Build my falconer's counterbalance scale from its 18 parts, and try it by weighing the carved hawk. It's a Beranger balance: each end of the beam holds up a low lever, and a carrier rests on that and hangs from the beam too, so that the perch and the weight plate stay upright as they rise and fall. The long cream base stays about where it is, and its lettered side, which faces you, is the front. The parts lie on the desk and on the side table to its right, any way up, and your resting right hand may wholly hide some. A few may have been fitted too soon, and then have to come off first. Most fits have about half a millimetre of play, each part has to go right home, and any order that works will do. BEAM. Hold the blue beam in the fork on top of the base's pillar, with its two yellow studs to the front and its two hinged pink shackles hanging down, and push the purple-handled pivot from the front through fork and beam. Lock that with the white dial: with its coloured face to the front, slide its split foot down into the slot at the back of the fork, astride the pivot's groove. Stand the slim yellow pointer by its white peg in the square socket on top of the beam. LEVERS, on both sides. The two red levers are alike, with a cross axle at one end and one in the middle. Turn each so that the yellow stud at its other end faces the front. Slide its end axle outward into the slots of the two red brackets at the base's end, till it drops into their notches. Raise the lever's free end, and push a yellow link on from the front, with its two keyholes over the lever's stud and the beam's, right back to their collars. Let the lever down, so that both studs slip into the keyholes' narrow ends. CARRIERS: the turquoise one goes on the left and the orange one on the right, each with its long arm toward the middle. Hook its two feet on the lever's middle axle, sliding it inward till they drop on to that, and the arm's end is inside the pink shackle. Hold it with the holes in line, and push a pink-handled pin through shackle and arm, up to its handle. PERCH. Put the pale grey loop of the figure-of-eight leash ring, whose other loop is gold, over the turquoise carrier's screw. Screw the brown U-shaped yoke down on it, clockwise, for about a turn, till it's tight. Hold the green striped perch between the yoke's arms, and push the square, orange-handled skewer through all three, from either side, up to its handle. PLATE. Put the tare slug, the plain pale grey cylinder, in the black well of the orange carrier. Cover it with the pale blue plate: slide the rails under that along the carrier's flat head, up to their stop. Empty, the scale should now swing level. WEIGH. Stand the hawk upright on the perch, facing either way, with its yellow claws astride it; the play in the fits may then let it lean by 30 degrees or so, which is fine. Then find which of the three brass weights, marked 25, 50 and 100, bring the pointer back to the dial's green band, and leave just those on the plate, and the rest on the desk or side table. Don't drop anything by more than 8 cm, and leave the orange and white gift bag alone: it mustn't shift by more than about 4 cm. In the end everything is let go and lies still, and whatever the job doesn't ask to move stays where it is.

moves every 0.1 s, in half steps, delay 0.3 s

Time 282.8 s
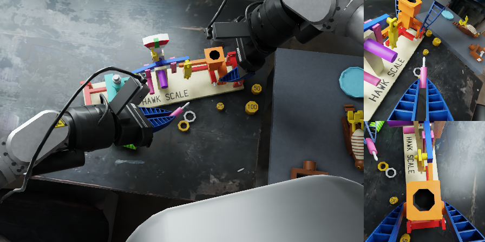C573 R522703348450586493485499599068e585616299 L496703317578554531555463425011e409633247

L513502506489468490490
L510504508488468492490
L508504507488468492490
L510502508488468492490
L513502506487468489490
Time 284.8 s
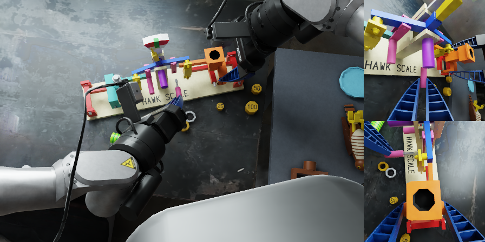C573 R522703348450586493485499599068e585616299 L500703327539554574570430514011e419629260

L499500508498496499490
L501498511501496498490e505508497
L501498509501496498490
hold
hold
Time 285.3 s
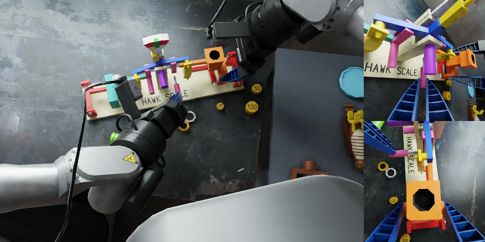C573 R522703348450586493485499599068e585616299 L499703329537555575568429518011e420630261

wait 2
R500500500500504500490
R501502498501506498490
R501502498
R497500497
R494500498
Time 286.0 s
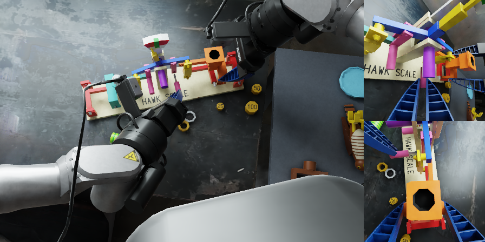C573 R522703348450586494486499599068e585616299 L499703330537555575568429519011e420630260

R494500500
R496500501
R495498503
R496498505
R496498505
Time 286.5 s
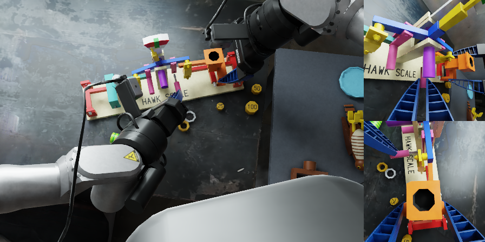C573 R522704347451587494487499599068e586615299 L499703330537555575568429519011e420630260

R497498503
R495498503499496502490
R496498501499492502490
R495496503500492500490
R492496504500494500490
R492496504499494502490
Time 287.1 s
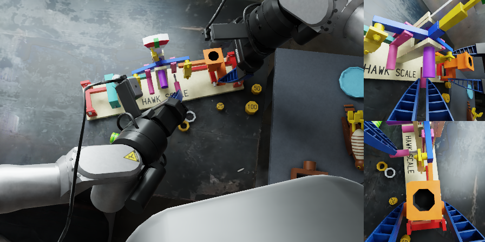C573 R522704348451587493484499599068e584616299 L499703330537555575568429519011e420630260

R492496499
R491494501
R490494499
R490496499
R492496499
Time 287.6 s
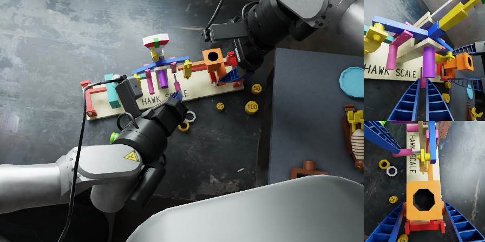C573 R522704348452587490479500598068e581616300 L499703330537555575568429519011e420630260

R496498501
R497498501
R497498501
R497498501
R497498501
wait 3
R496498501
R492498499
R488500498
R489500496
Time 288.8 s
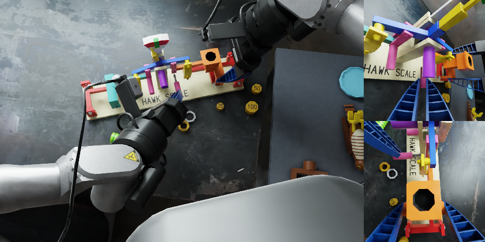C573 R520704347451587490480500598068e581616300 L499703330537555575568429519011e420630260

R490502497
R492504498
R496506499
R500508500
R500508500
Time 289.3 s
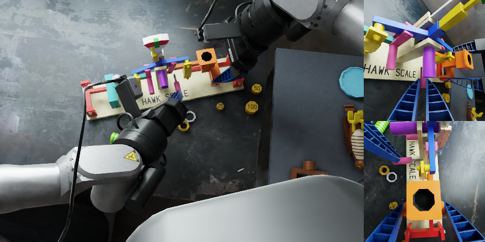C573 R518703347451586490480500598068e581616300 L499703330537555575568429519011e420630260

R501506498
R503504499
hold
hold
hold
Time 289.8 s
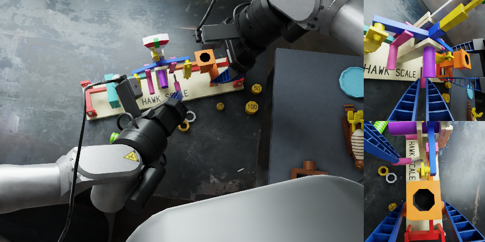C573 R517704347451587490480500598068e580617300 L499703330537555575568429519011e420630260

hold
hold
hold
hold
hold
